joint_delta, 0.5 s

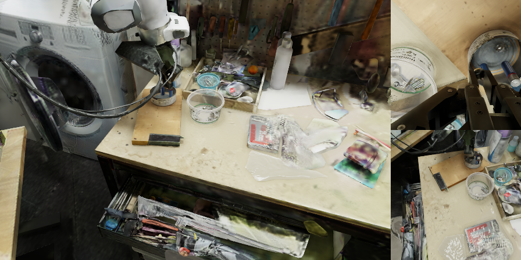R joints -9 16 9 -104 7 131 -37, 671 19 105, 16 11 -98, -53 85 1, 14. Camera 505 -723 617, 24 69 -68, 95 -32 1

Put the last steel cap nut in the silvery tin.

R506478511467504518475486
